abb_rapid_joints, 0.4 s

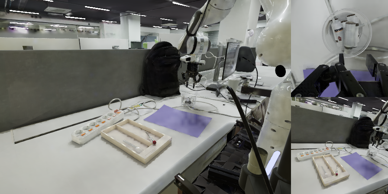R joints -33 37 -6 -97 8 134 -149, 541 -414 150, 4 1 -100, -96 -26 -4, 44. Camera -6 516 407, 70 -65 -31, -68 -73 0
MoveAbsJ [-32.7,36.5,-5.9,-97.0,8.2,133.7,-149.4], vmax, fine, tool0;
g_MoveTo 43.6;

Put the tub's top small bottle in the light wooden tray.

MoveAbsJ [-32.3,38.7,-6.1,-93.3,6.4,130.8,-149.1], vmax, fine, tool0;
g_MoveTo 44.2;
